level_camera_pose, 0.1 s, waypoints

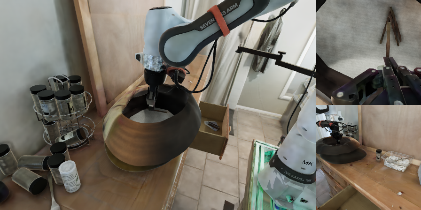R 0 378 584, -2 100 2, -14 2 -99, 4. Camera 789, 3 53 85, 100 -6 0
R500594396498600502486502401004

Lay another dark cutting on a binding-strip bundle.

R503591394500600500489500401000
